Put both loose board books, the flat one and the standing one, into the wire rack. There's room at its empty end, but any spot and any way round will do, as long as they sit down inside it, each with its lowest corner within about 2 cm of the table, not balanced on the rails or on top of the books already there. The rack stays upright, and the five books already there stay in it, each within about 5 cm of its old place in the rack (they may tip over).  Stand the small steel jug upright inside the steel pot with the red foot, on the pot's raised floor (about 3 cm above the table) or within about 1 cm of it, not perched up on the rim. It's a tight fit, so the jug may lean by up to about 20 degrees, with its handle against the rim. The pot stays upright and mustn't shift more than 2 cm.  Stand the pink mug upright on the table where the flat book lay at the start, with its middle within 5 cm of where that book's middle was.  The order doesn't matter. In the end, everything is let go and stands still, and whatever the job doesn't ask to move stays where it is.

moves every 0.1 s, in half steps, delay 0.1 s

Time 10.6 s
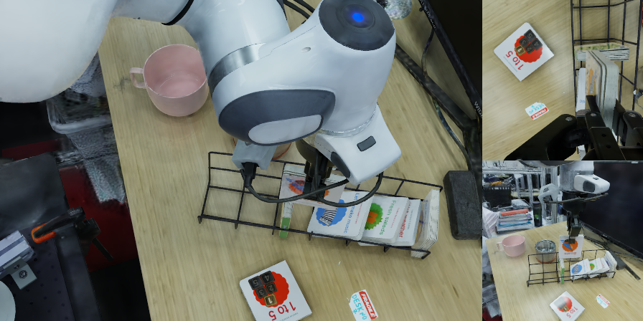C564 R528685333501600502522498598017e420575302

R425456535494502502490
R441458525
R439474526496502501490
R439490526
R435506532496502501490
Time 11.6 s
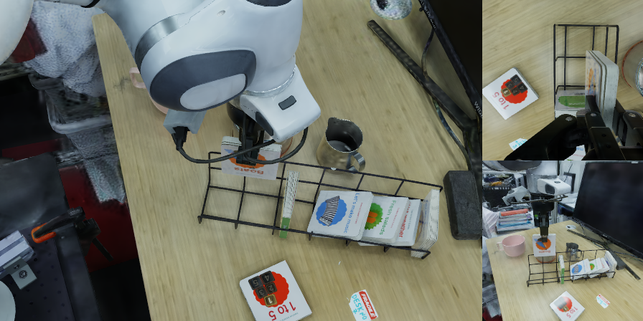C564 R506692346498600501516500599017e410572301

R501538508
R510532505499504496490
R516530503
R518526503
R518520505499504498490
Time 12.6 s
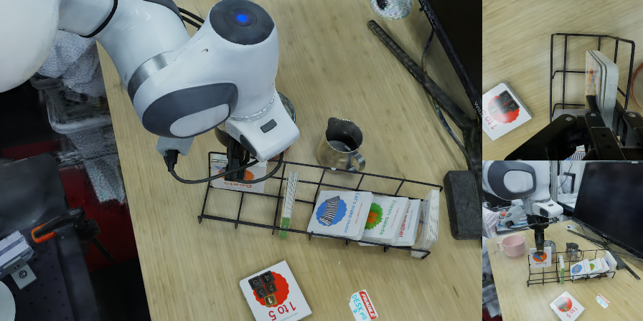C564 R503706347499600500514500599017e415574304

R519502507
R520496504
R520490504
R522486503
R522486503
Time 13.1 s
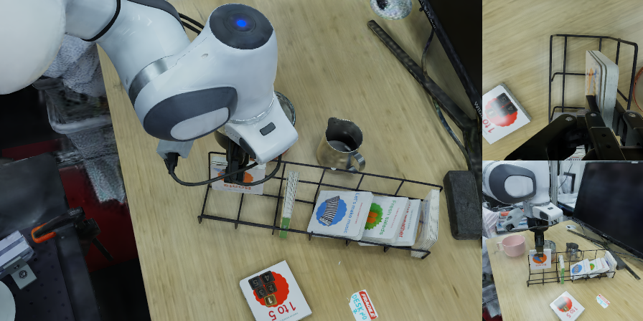C564 R502708347499600500513500599017e416574305

R522486503
R520486502
R517488501
R512492498
R505498496
R501500496
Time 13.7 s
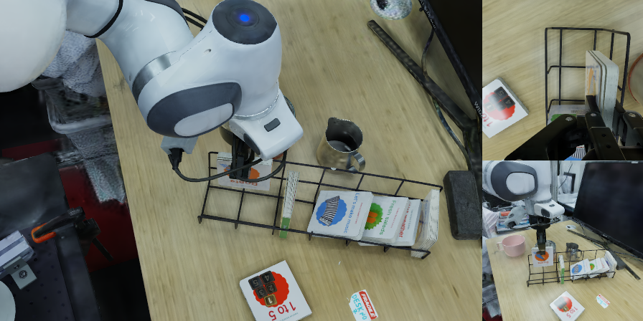C564 R505706348501600501515499599017e416574305

R499502496
R497502497
hold
hold
hold
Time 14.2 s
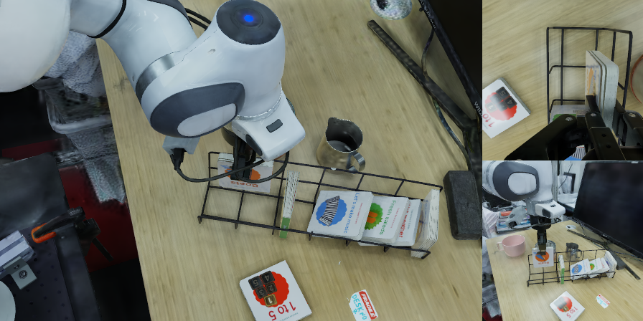C564 R505706348500600500516500599017e417574305

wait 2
R500520500
R499540498
R502556499
R504560501
R507554502
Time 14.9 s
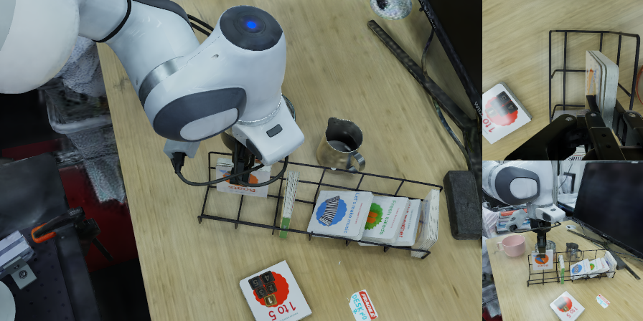C564 R504710347498600499516502599017e419575307

R506546504
R506536504503498495490
R506530504504498494490
R506526504504498494490
R504524505504498494490
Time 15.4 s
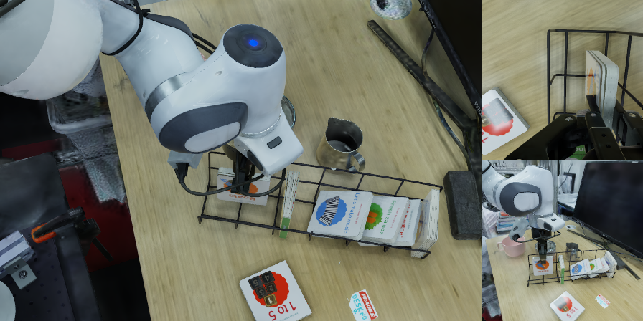C564 R505718347497600498516502599017e424577309

R504520505504498494490
R503518503504498494490
R501518504504498494490
R501514504504498494490
R501510504505498496490
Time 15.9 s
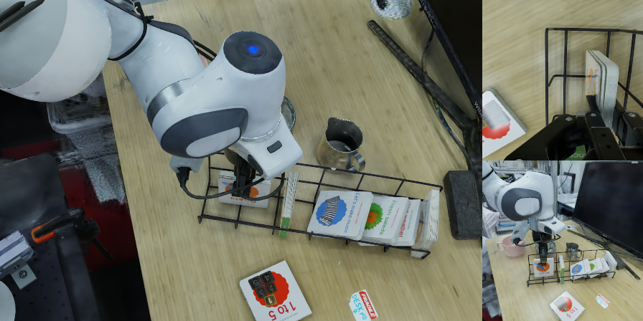C564 R505721347498600498516502599017e426578310

R501508504505498496514
R501504504505498496512
R501504504505498496512
R501504504504498494500
R499504504
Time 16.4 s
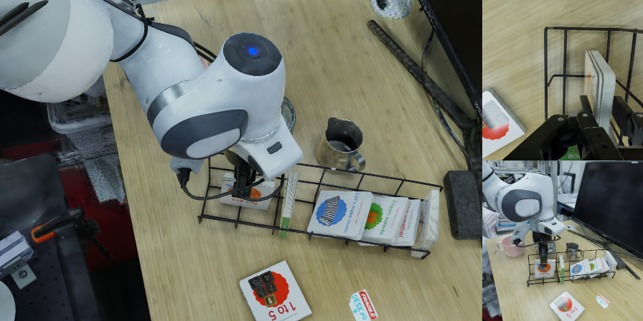C564 R506721347499600499516502599029e426579311

R496506501
R494504502
R494502502
hold
hold
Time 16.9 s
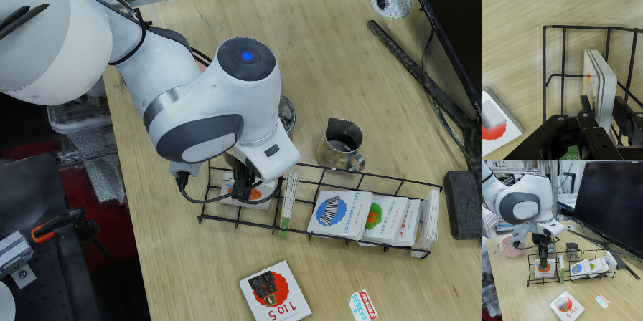C564 R505722347500600500515500599029e426579311

hold
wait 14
R499468498
R499436498
R513412469499504503506
R527398439499508503506
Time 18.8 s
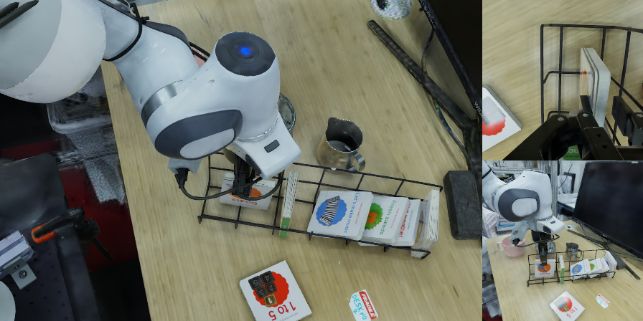C564 R506717348501600501515499599030e424577308

R539420414499508503511
R546450401497508503506
R548476401497506505500
R537494427496504506500
R539508433497504505506
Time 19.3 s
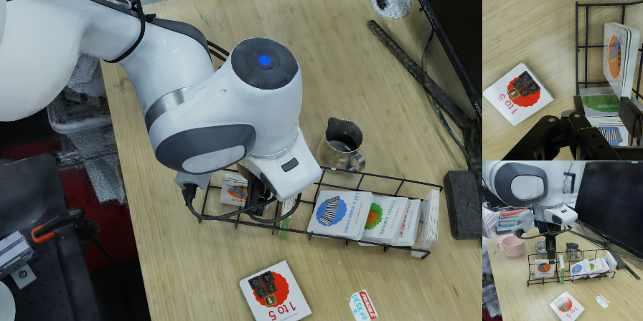C564 R513706332502600501521498598042e418574302

R541518432497504505506
R551526423497506505505
R546526435497504505500
R550534433497504503507
R552544435497504503507
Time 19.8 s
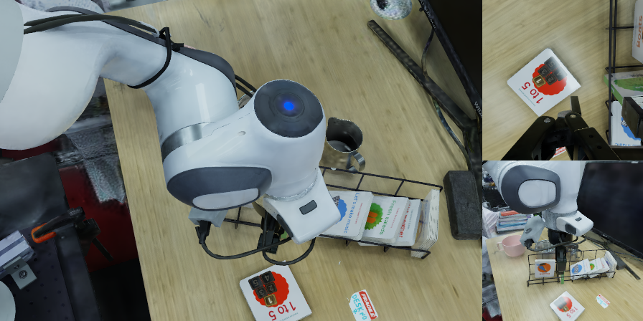C564 R517708320501600501524499597048e422575301

R558550427497506503506
R554546440
R554554440498504501506
R555564442497504499506
R557572435497506499506
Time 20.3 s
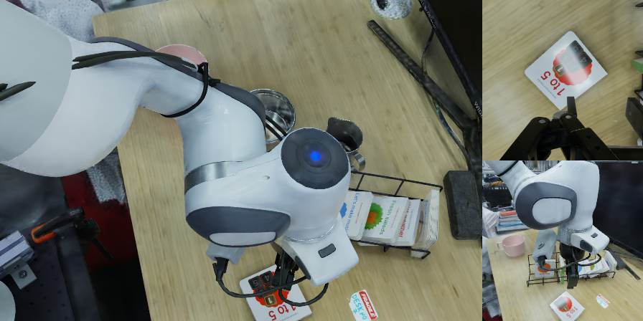C564 R522714310500600501528499596058e429578301

R550562446
R547572449498504501507
R545576456498504501507
R542580461498504501505
R539576464
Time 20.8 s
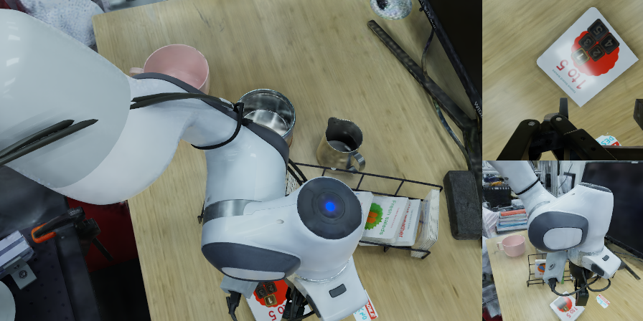C564 R527726301500600501533499595068e439584302

R536560474
R531552484
R527546491497500499500
R523542495
R522540495
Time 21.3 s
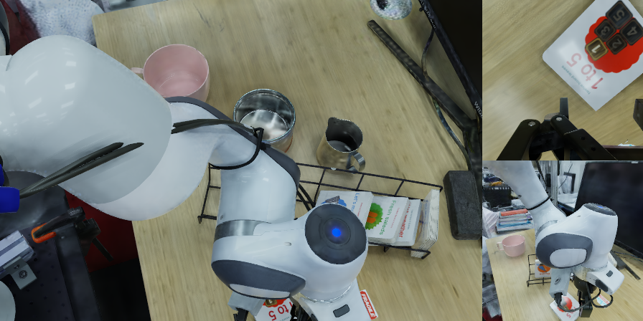C564 R529734298499600500534500594068e445588303

R522538495
R522536495
R521532493
R521530493
R521530493
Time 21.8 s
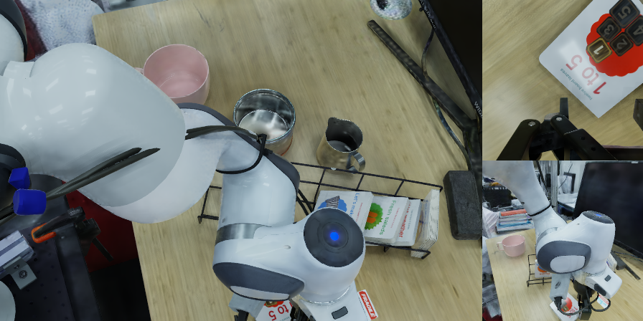C564 R529738298499600500534500594068e447590303

R519526494
R520522496
R520518496
R520516496
R517514494
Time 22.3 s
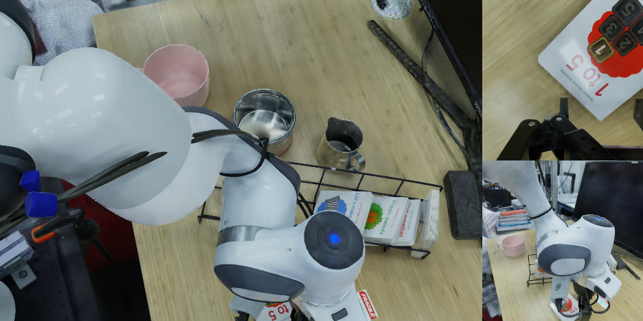C564 R530740298499600500534501594068e449592304

R517514494
R515514495
R511512496
R506506500
hold
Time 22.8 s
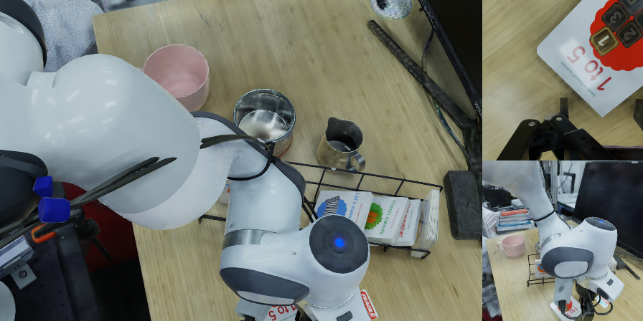C564 R532742297500600499534501594068e451593303

hold
R498496501
R498496501
R496496499
R496496499
R496496499
R496496499
R496496499
R496496499
R487496504
R477496507
R464496512
R456494514
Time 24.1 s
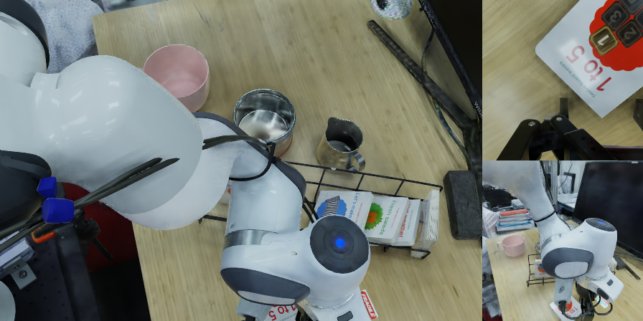C564 R531742297500600500533501594068e451593303

R449494517
R445494518
R435494521
R430494523500500500500
R418494525500498500500
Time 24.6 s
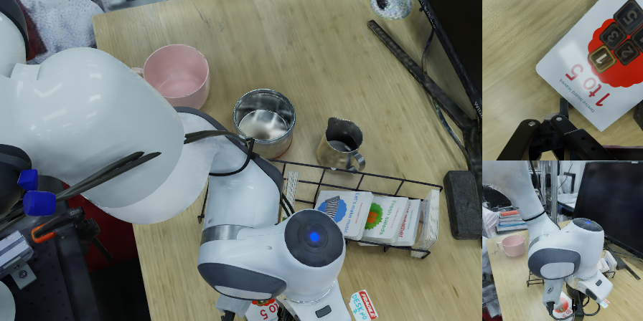C564 R523742299500600500532500595068e447590304

R410494527
R406494528500496500500
R403492531500496500500
R403492531500494500500
R405492531499492498500
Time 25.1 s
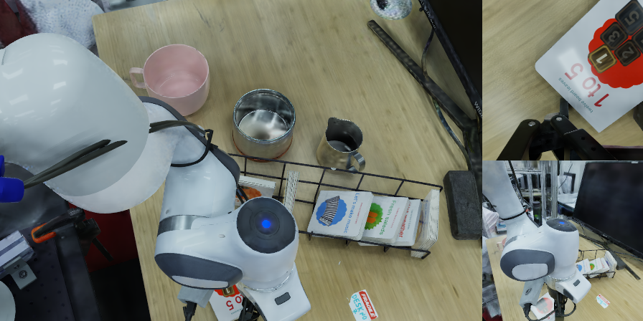C564 R509742304499600500529500596068e441586305

R405492531499492498500
R407490530499490498500
R407490532499488498500
R407490532499486498500
R434490523500490500500
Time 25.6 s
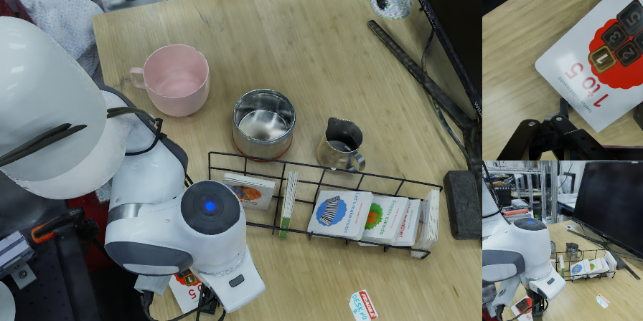C564 R491742309499600500521500598068e434581305

R440492522500488500500
R447492519499488498500
R448494521499488498500
R459494515499490498500
R465494515499490498500
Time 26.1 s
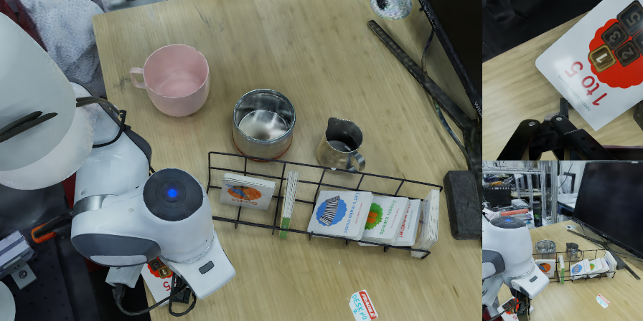C564 R482742313499600500515500599068e430579306

R469494514499492498500
R471494514500492500500
R473496513500492500500
R475496512500492500500
R476496512499492498500
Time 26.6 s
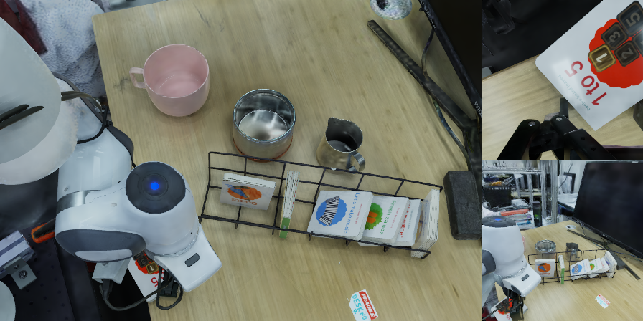C564 R477742315499600500511500599068e427578306

R478496511499492498500
R480496511499492498500
R483496507500494500500
R489496506
R493496504
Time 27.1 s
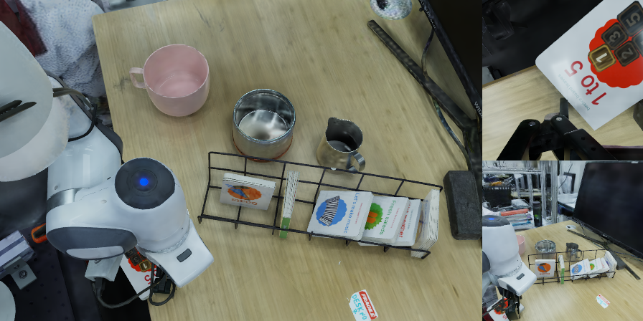C564 R475742316499600500509500600068e426578306

R495496504
R496496501
R496496501
R496498501
R496498501
hold
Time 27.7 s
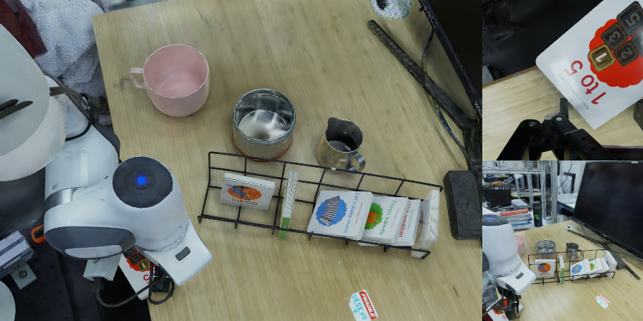C564 R474741316500600500507500600068e426577306

hold
hold
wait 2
R513486500
R523472499
R518456496486492496500
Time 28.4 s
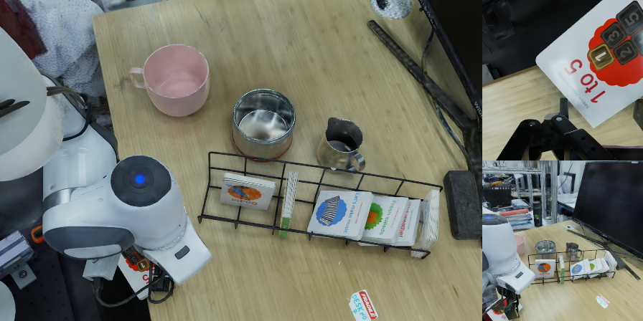C564 R475740316500600500507500600068e424577305

R508444498475484493500
R487446500464476493500e435476462
R473450500456472489500e434476465
R459460496451470486500e439480473
R454468494448468483500e447486486
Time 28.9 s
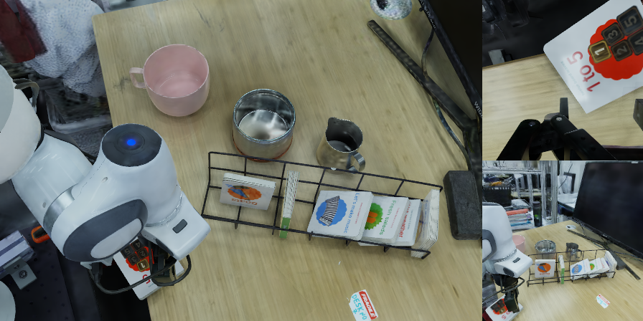C564 R473735317504599488494513599068e417574301

R451478493450470482500
R451484497455472483500
R451488499455472485500
R452490501455472485500
R454494502457472484500
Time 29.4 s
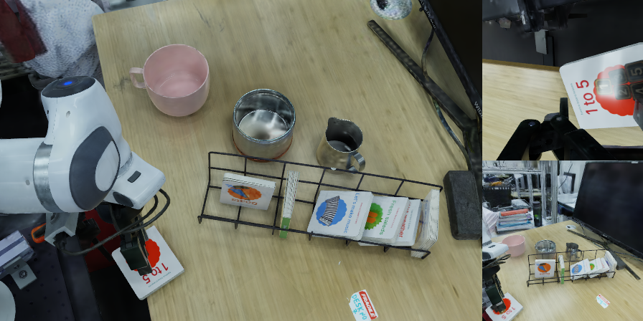C564 R462732317518591462477542588068e410572302

R457498503457470484500
R464508505458472486500
R473516507461474490500
R482522508468480491500
R495526510472484492500
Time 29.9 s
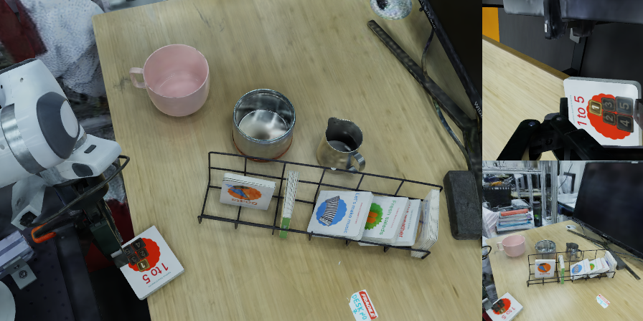C564 R452732318535576446465564568068e409574311

R504526511477488493500
R507526515477490495500
R507526515479490494500
R507526515479490494500
R504526513481490493500
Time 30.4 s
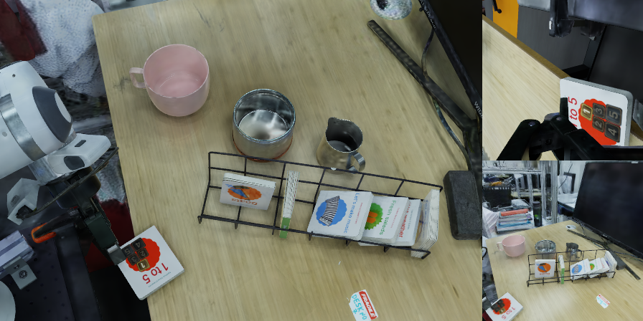C564 R451734318541570441462571559068e413577319

R506522511486494494500
R506516511488496495500
R507512508492498496500
R509508508492498496500
R508504506495500497500
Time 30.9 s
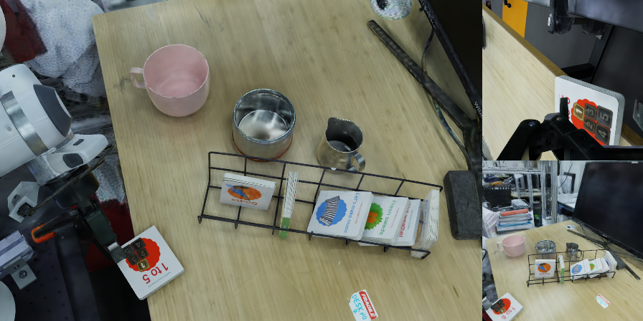C564 R451737319544566439461575554068e415580326

R508504506495500497500
R506504504
R501504504
hold
hold
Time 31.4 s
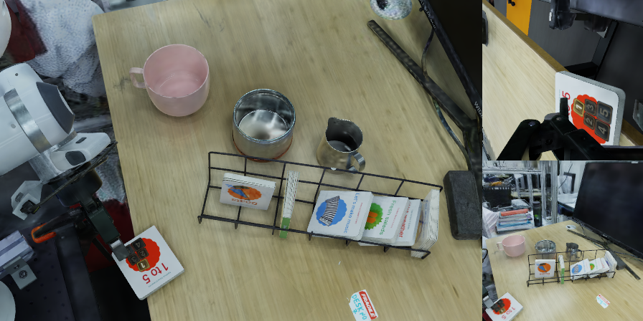C564 R452737320545564438462576552068e416581327

hold
hold
hold
hold
hold
hold
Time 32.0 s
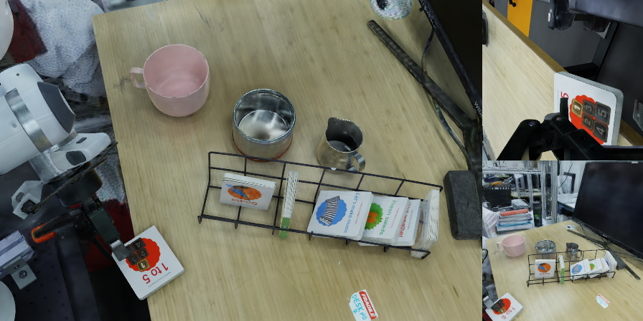C564 R452738320545564438462577552068e417582328

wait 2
R509510489
R517522476
R526532464
R530542457
R524530458
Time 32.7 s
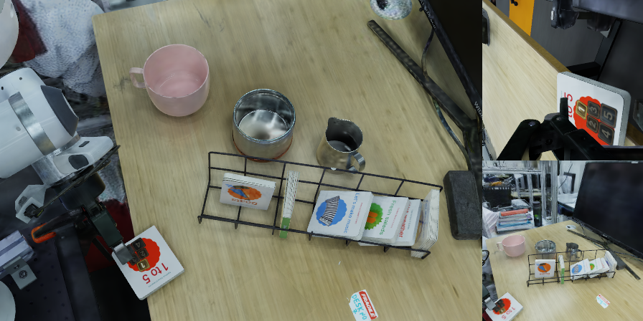C564 R455739317546563437463578551068e418582329

R517516469
R509494482504500505486
R505476490506500504486
R505460490506498504478
R506448486504498505487
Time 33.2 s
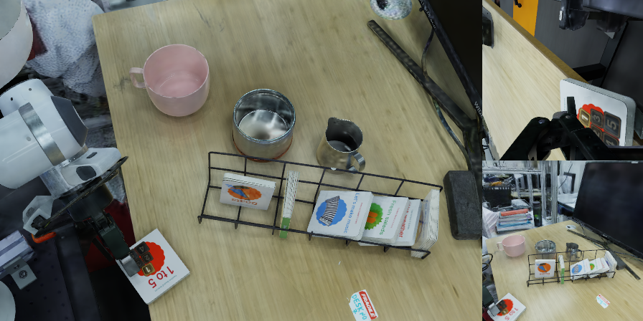C564 R457739314546562437464578551054e420582328

R507440477504500505476
R511438469502500506484
R508454472501500504460
R505470475501500504464
R500484481499498504473
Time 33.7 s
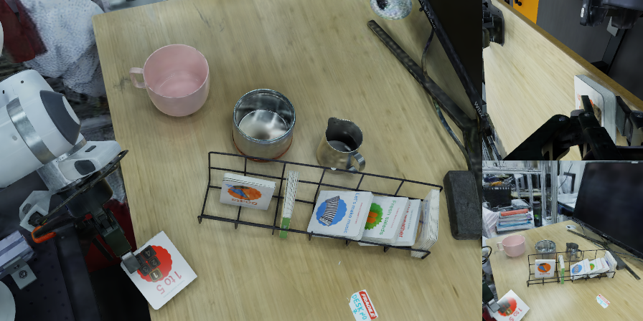C564 R459730313546563438464577552022e414577318

R499492484500498506482
R496500489500500506485
R496502489500500506486
R495504491500500506486
R495504491
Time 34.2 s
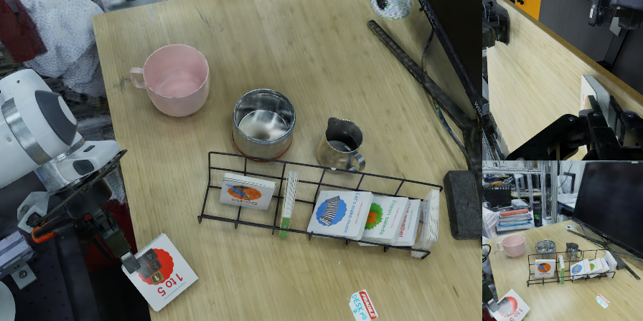C564 R459728311547563438463578551014e412575315

R496504495
R496504499
R496506501
R496506501
R496506501
